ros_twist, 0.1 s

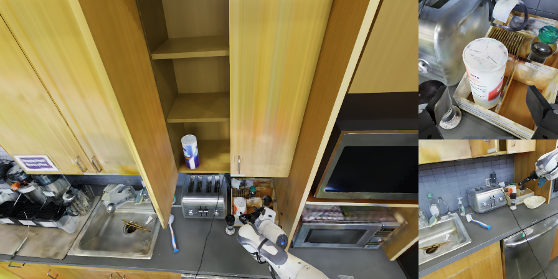R 682 -73 213, 78 34 -52, 40 -92 0, 87. Camera -2 37 1286, 79 9 -61, 6 -100 -7

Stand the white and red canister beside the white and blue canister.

twist: {linear: {x: 0.000, y: 0.004, z: -0.002}, angular: {x: 0.00, y: 0.00, z: 0.00}}
gripper: {position: 0.087}
